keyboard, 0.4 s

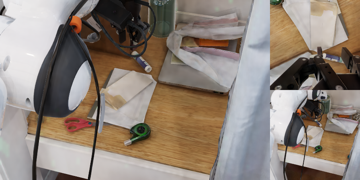R -25 677 856, 1 100 4, -73 -2 69, 40. Camera 860, -1 71 70, 100 1 0

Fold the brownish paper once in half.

> f1 s1 x1
